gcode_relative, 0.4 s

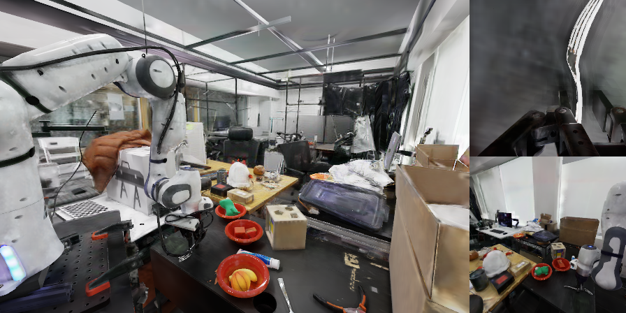R 446 128 17, 0 0 -100, -56 83 0, 28. Camera 179 -564 558, 56 80 -20, 82 -57 0

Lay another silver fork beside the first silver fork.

G91 G1 X-0.4 Y0.0 Z0.2 A0.0 B0.0 C0.0 S25.0
